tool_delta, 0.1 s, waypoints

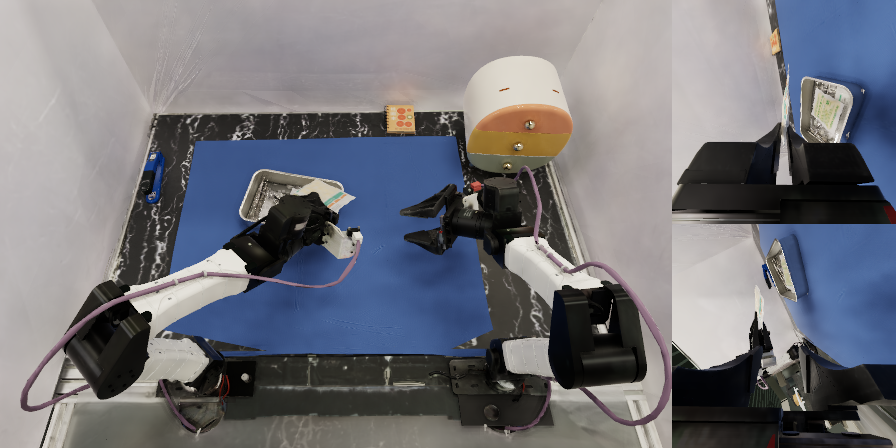R 141 788 459, -81 40 43, 20 88 -43, 60. L -59 763 505, 48 44 76, -16 89 -42, 6. Camera 944, -2 86 50, 100 2 0

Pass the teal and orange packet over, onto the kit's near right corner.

R469448565532498512499 L518492502508506499494
